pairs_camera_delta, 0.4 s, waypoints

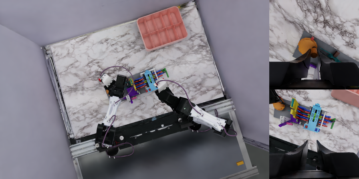R 159 15 1245, -40 -46 79, 78 -63 4, 30. L -142 -18 1396, -42 -28 87, 62 -78 5, 21. Camera 1462, 0 -5 -100

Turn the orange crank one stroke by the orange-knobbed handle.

R: position x=+0 y=+0 z=+0 rotation rx=+0.1 ry=+0.0 rz=+0.1 grip=+1 | L: position x=+3 y=+6 z=+1 rotation rx=-0.7 ry=+1.5 rz=+0.2 grip=-4
